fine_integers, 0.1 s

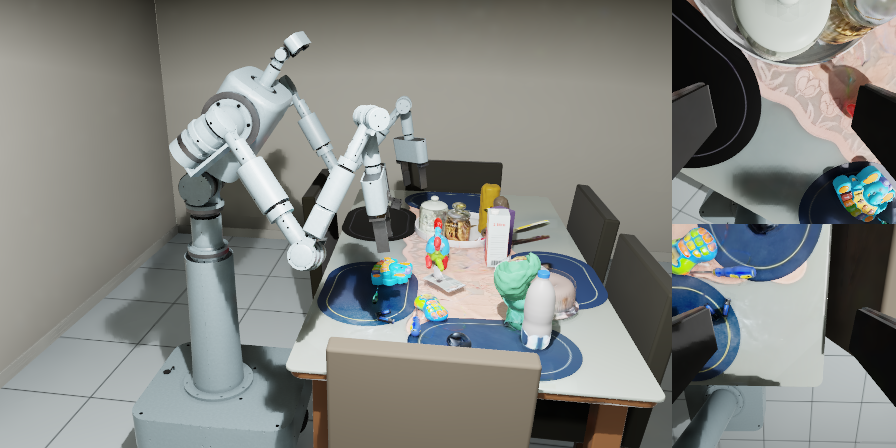R 575 -409 319, 18 1 -98, -2 -100 -2, 88. L 645 418 229, 17 1 -98, 64 -76 11, 87. Base. Camera 637 -1764 853, -13 93 -34, 99 13 0
57451,-40885,31935,-31129,325,-2815,8763,64478,41782,22855,28873,10686,2570,8750,0,0,0

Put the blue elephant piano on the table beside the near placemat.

57451,-40884,31935,-31129,333,-2814,8763,64500,41766,22865,28871,10666,2580,8750,898,-370,84
